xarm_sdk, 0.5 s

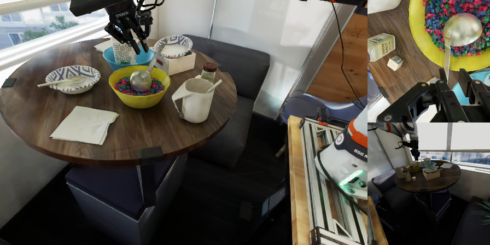R 662 50 135, -32 -26 -91, 90 23 -38, 25. Camera 352 534 364, 22 -71 -66, -92 -38 10
arm.set_servo_cartesian([662.0, 50.0, 134.9, -157.2, 9.1, 108.1])
arm.set_gripper_position(242)

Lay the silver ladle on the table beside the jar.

arm.set_servo_cartesian([647.8, 44.0, 86.1, -150.2, 8.5, 109.6])
arm.set_gripper_position(250)
